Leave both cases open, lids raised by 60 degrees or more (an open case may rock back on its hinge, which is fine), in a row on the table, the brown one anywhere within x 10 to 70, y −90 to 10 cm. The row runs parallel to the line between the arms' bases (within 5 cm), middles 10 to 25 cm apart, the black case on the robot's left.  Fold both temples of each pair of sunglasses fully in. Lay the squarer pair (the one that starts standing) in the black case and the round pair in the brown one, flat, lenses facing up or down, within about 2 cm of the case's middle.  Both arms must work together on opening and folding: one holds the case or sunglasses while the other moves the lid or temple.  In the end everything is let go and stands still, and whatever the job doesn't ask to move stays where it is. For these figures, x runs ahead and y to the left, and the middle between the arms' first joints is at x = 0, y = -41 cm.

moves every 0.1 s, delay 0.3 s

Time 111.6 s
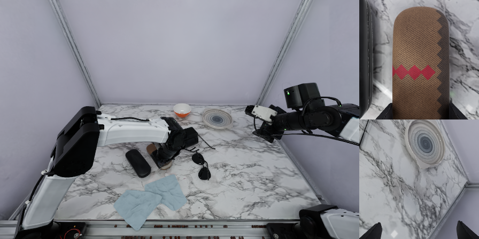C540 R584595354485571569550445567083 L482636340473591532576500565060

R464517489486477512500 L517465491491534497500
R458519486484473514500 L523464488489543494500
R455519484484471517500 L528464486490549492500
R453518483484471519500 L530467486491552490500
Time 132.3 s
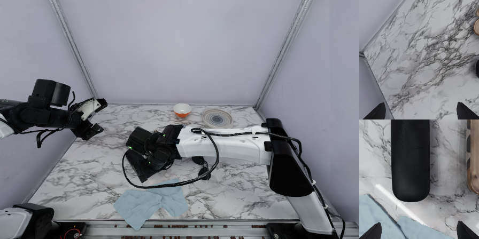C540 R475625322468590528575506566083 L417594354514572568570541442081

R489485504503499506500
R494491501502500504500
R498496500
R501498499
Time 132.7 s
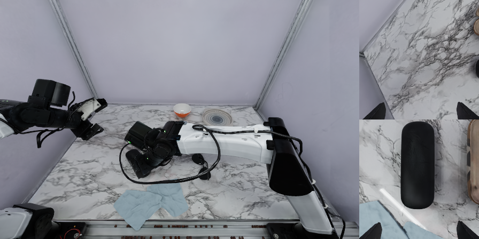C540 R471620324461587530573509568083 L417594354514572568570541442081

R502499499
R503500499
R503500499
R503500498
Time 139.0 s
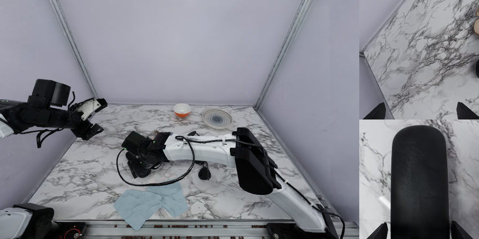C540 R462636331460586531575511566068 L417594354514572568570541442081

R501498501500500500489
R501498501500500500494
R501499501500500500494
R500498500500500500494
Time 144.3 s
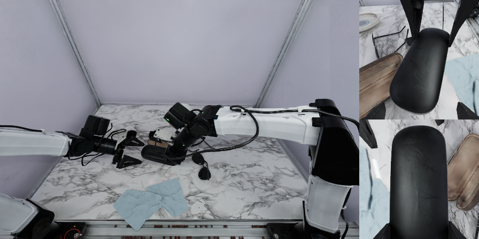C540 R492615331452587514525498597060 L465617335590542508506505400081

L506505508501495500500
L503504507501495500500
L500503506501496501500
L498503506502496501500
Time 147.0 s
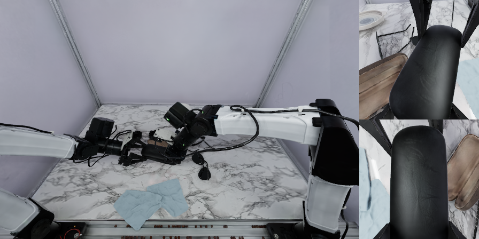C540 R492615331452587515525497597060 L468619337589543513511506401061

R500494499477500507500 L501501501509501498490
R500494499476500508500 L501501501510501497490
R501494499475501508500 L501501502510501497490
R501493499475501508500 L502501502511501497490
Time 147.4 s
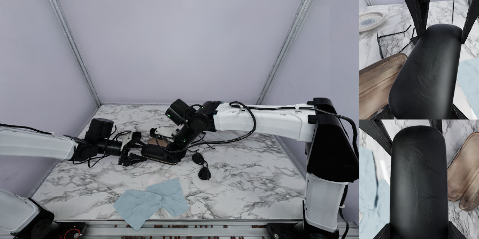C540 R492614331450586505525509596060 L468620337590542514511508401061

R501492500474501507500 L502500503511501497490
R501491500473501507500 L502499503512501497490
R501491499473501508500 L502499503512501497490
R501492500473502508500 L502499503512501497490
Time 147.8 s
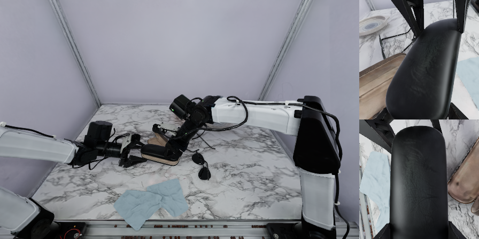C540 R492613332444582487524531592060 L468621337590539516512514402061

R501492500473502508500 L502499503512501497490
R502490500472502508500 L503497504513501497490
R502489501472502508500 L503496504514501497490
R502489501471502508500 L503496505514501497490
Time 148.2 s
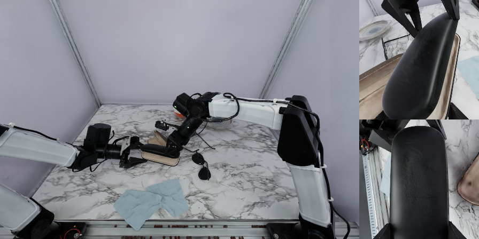C540 R492612333440574469521552583060 L468622337591536519512520403061

R502490501474502507500 L503496504514501498490
R501491500478501507500 L503496504513501498490
R501492499484501505500 L502494504511501499490
R501492498489501504500 L503494504510501499490
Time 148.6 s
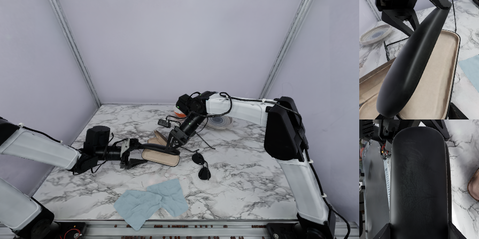C540 R492611334435561455519570568060 L468623338592533521512526404061

R501492497491501503500 L503493504509501499490
R501493497493501503500 L503494503509501499490
R501494497493501502500 L502494503508501499490
R500494496493501502500 L502495502506501499490
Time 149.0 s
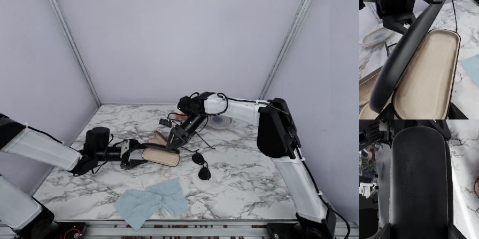C540 R492611335433554449517578561060 L468623338592532522512529405061

R500495496494500501500 L502496501504500499490
R500497496495500501500 L502497500
R500498496496500500500 L501498500
R499500496497500500500
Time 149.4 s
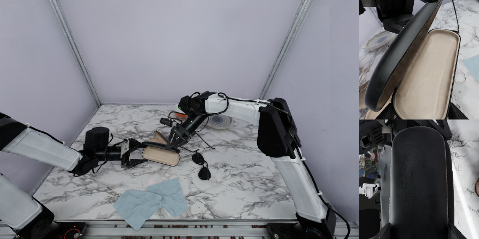C540 R493610336432552449516579559060 L468622338593530523512534407061

R499501498
R499502499
hold
R500502499
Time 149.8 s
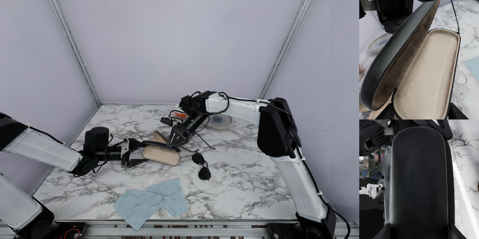C540 R493609335431550448516581557060 L469621338593529523512536408061

hold
hold
hold
R500502499
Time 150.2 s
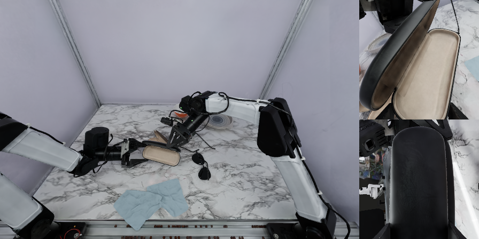C540 R493609335431550447516582556060 L469621338593529523512536408061

hold
R500502500
R500502500
R500502500
R500502500
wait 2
R500502500500500500522
R500502500500500500522
R501502499501499500517
R502502500
R502502500
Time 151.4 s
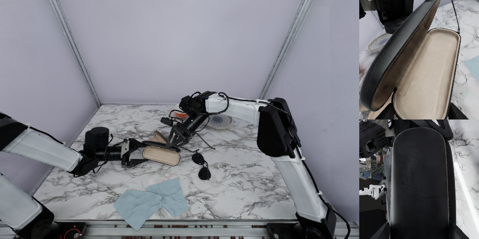C540 R493609335431548447516583554072 L468622339593529524512536408061

R502502500
R502502500
R501502500
R507496507502502499500
R512490513502504499500
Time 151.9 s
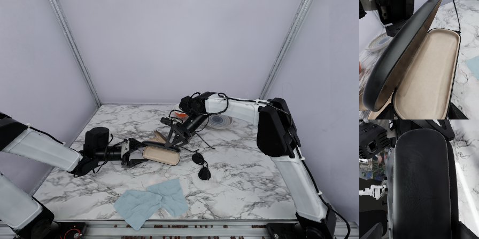C540 R493609335430548447516583554081 L468622339592529524513536408061

R521482523502507498500
R528473530502509499500
R536473527508508500495
R540475519515505502495
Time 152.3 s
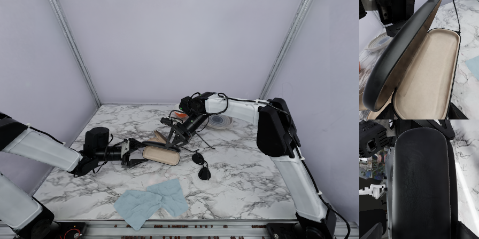C540 R493609335431548446516583554081 L468622339593529524513536407061

R551484496527496502489 L498494500496497501490
R559489481538489503489 L495489500491492502490
R567494475547482504489 L489480501482482505490
R570499476553478504489 L483475504474473507490
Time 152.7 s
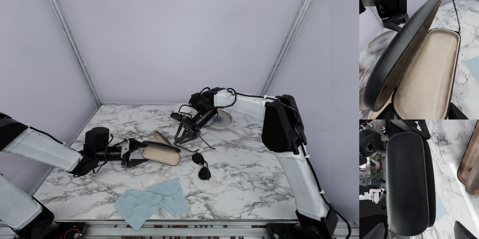C540 R503608342428551452522581554076 L468622339593529524513535407061

R567504483551477503489 L478478505468466509490
R564509487548477501489 L474485508463461510490
R548508494539481500489 L470498508461457512490
R536507498530485499489 L466507506460454513490
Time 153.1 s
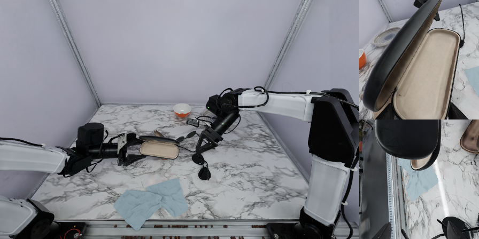C540 R523607330435564460510560580060 L466612338589533532524525406061

R520503504521491499489 L463512505463451512490
R511501507514495499489 L459511505468449512490
R507499507509498500490 L456512506475446511490
R505497507507500500494 L455511507481445511490
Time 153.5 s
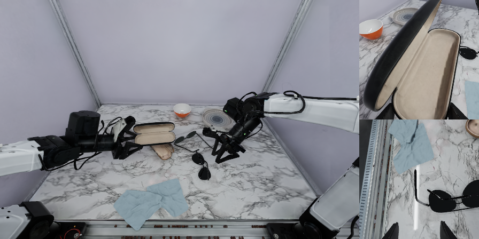C540 R537610324441575470493532595044 L462605339573550547554499416060

R505496506506501500500 L453515508489443510490
R505496506505502500500 L452518510495442509490
R504496505504502500500 L451528512503442509490
R503496503503501500500 L450533513510442508490
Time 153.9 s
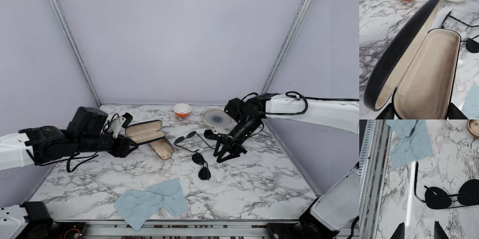C540 R538611325442577472489526596032 L454607338545568557585487449060

R501498501 L450543513519445507490
L449552512525448506490
L457547512526458505490
L466534514527467502490
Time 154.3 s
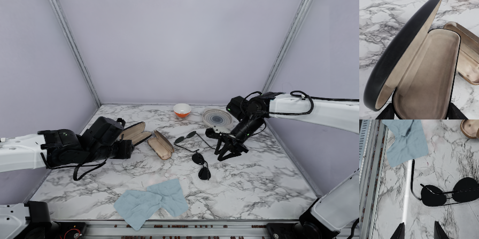C540 R539610326442578476490522597032 L446616339511573568599491493060

L479518515525477500490
L483514512520484501490
L485511507514489503490
L484509503510492505490
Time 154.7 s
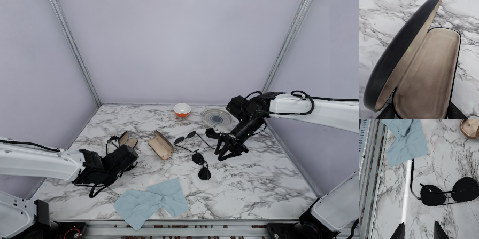C540 R539610326442578477490522597032 L437636339482563575596495527060

L484505500507494507490
L483502498504496509490
L483501497503496510490
L482501496502497510490
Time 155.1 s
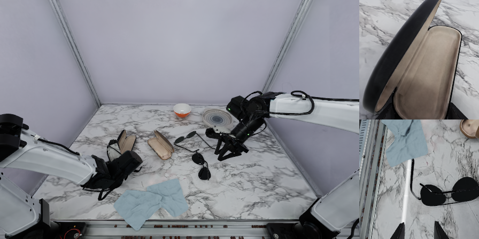C540 R539610326442578477490522597032 L437640342479556580593486534060

L482501496502497510490
L482501496502497510490
L483501496501497510490
L485501496501497509490
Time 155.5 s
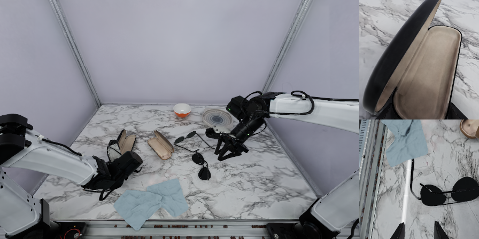C540 R539610326442578477490522597032 L437640343479555581592485535060

L488501497500498508490
L491500498500498506490
L495500499500499503490
L498499500
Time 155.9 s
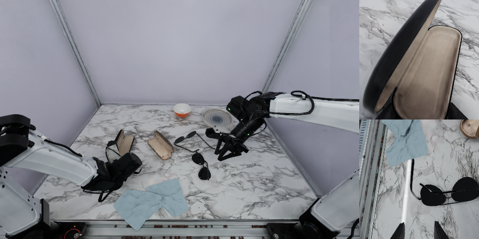C540 R539610326442578477490522597032 L435640342475552581592488536060

hold
hold
L502499501
L502499501
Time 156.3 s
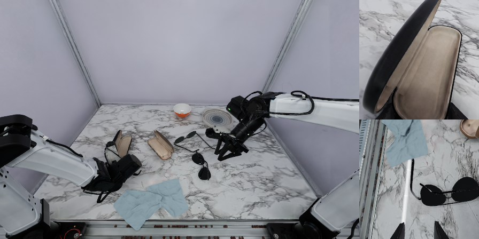C540 R539610326442578477490522597032 L433640341471551581592493537060

L502499501
L502499501
L502499501
L502499501
L502499501
L502499501
L502499501
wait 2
L501499501500500499515
L502499501500500499515
L502499501500500499512
L502499500
hold
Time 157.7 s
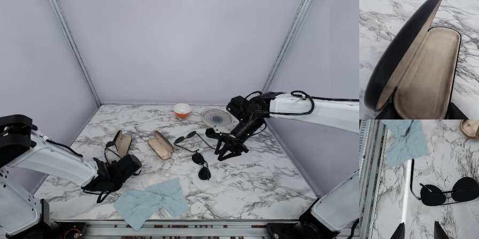C540 R539610326442578477490522597032 L433640341471551581592493537067

hold
L503494494
L506489487
L510482481497503502500
L513477478496506505500
L513478486490515512493
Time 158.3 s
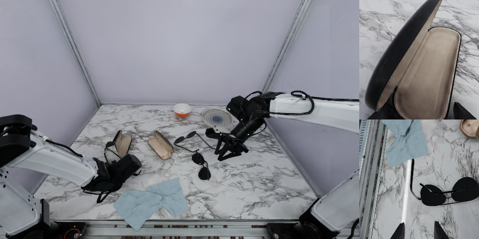C540 R539610326442578477490522597032 L433640341471552581592492537073

L512481493484523520493
L513484500482531525490
L518486503480537528495
L521488503483542529492
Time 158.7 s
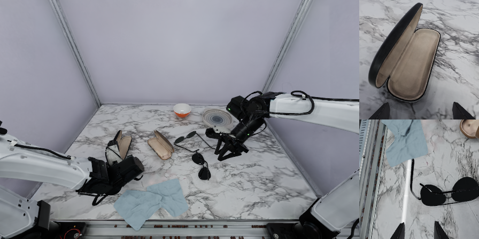C540 R539610326442578477490522597032 L439633336478553582596494529069

L524488503485546529495
L526488503489549528491
L528485504493550526494
L531483505498551524491
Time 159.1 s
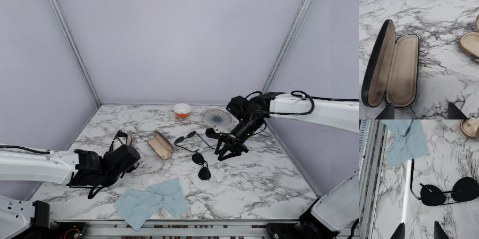C540 R539610326442578477490522597032 L443626338490560579598518499059

L534481506503551523495
L536478507507551521492
L536477508511551520495
L535475508515550519492
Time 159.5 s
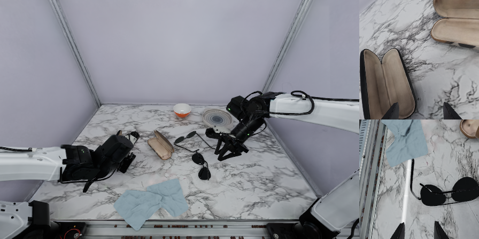C540 R539610326442578477490522597032 L448623339506566575581540458049

L535474507519549519495
L535475506522548519493
L534476505525547519495
L531478504527545519493
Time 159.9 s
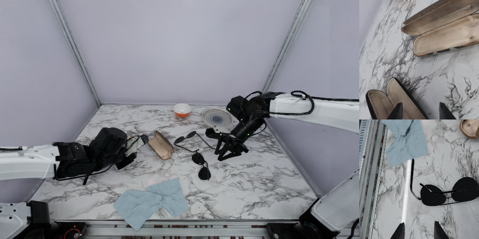C540 R539610326442578477490522597032 L454618342525564573547558433040

L529479503530543519495
L529480502532541518493
L529479502533540518500
L525482501529533514500
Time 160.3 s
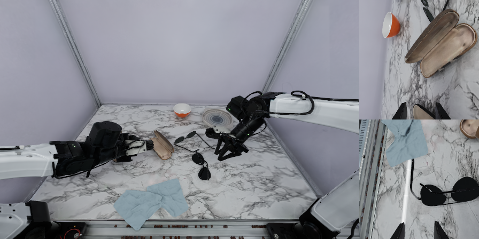C540 R539610326442578477490522597032 L461611344541556572507577437032

L522487500524527511500
L516493497516520507500
L512498496510514503500
L509501496505510501500
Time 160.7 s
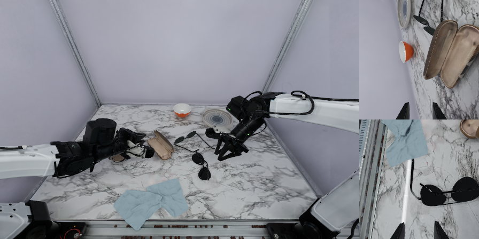C540 R539610326442578477490522597032 L467606346555545571476589462026

L507503496503507500500
L506504497501506499500
L505503497500505499500
L504504497500505499500
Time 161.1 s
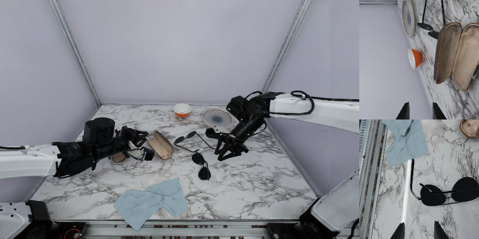C540 R539610326442578477490522597032 L469604346560541569468591474026

L503502498500503499500
L502500498
hold
hold
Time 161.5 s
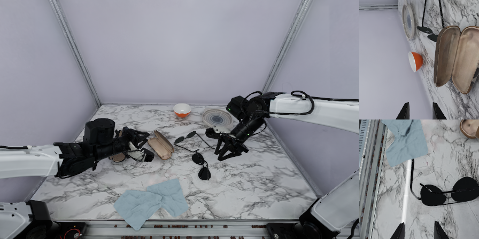C540 R539610326442578477490522597032 L470605345562540567467591476026

hold
hold
R497506497500497500500
R493511494501495500500
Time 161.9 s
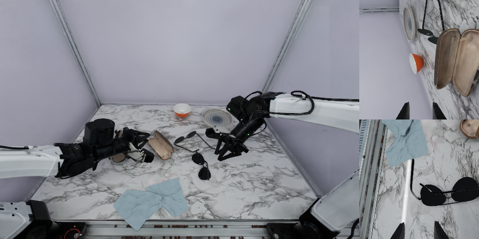C540 R539610326442578477490522597032 L470605345564539566468592476026

R487522489501490499500
R482528486502487499500
R483524489503487500500
R485521492504491500500
R487517496505494501500
R490513497504496501500
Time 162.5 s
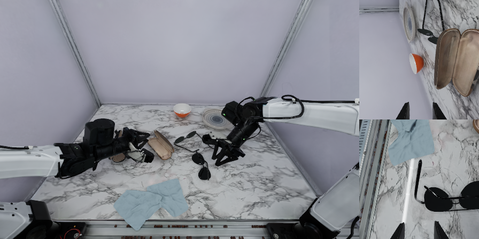C540 R536616323445578471483524596032 L470605345564539566468592476026

R490513497503497500500
R491513499
R491513498
R492512498
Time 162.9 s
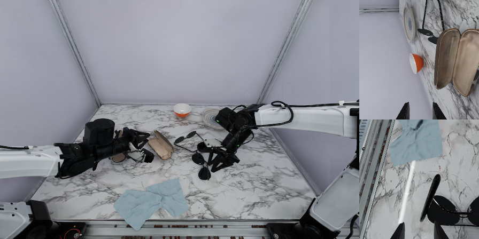C540 R533620320446578469477522595032 L470605345564539566468592476026

R493511498
R493510499
R493510498
R494510499
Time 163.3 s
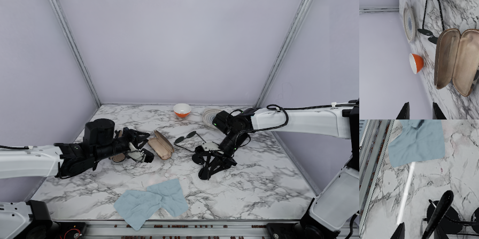C540 R531623319446578469475521595032 L470605345564539566468592476026

R495508500
R497506501
R498504501
R499503500
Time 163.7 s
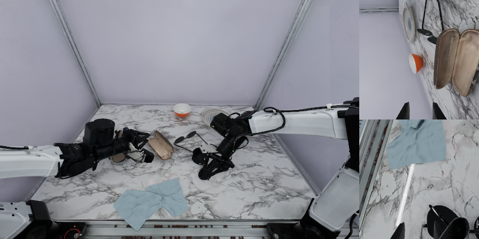C540 R529625318446578469475520595032 L470605345564540566468592476026

R499503499
R500504500
R501503500
R501503501
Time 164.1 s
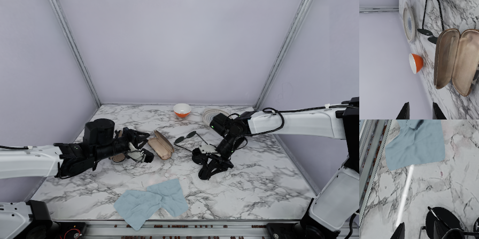C540 R529626319446578469476520595032 L470605345564540566468592476026

R501501501
hold
hold
hold
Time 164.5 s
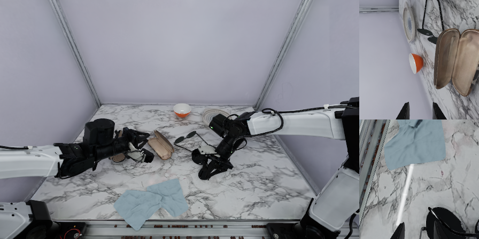C540 R529626318447579470476520595032 L470605345564540566468592476026

R500500500500500500495
R500499500500500500495
R500500500500500500493
R500500500500500501493
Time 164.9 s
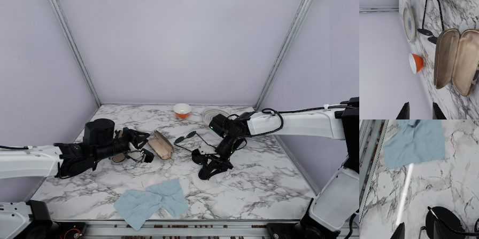C540 R529627319447579470476520595031 L470605345564540566468592476026

R500499500500500500493
R500499500500500500493
R500499500500500500493
R500499500500500500493
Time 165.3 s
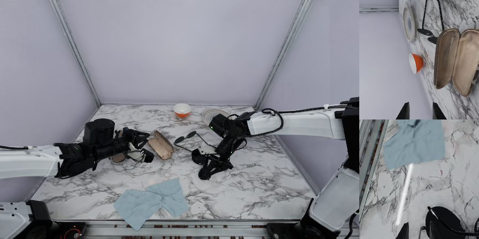C540 R529627319447579470476520595022 L470605345564540566468592476026

R500500500500500500493
R500499500500500500494
R500499500500500500495
R500500500500500500495
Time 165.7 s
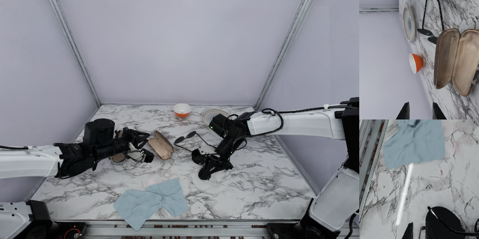C540 R529627319447579470476520595012 L470605345564540566468592476026

R500499500500500501495
hold
hold
hold
